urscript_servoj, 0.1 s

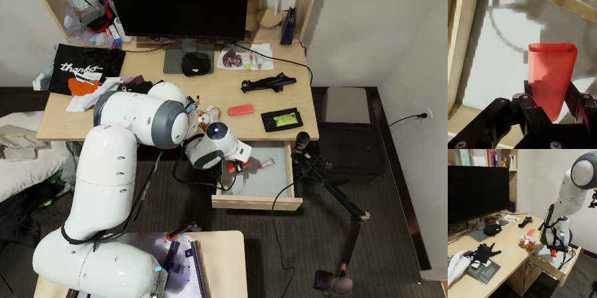R joints -16 54 -12 -120 40 184 11, 434 -353 -62, 6 -25 -97, 95 31 -2, 39. Camera -67 -272 1080, 45 -2 -89, -4 -100 0
servoj([-0.2816, 0.9464, -0.2099, -2.0858, 0.6901, 3.2080, 0.1884])
rq_move(142)

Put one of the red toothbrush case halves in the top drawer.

servoj([-0.3631, 1.0811, -0.1291, -1.9774, 0.6794, 3.3037, 0.1639])
rq_move(255)
